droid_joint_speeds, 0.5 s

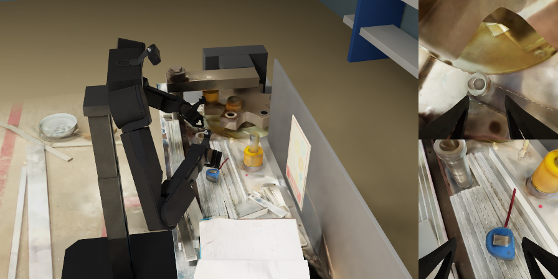R joints -13 29 52 -114 -30 10 55, 282 -2 118, 27 63 -73, 92 -40 0, 83. L joints -16 -45 -19 108 50 49 -33, 300 403 40, 54 25 -80, 40 -91 -1, 46. Camera 68 -1545 1286, 12 82 -56, 99 -14 0

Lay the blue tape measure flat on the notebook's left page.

[0.01, 0.04, -0.01, 0.03, 0.00, 0.03, -0.05, 0.16, 0.03, 0.03, 0.03, -0.12, 0.04, -0.02, 0.03, 0.53]
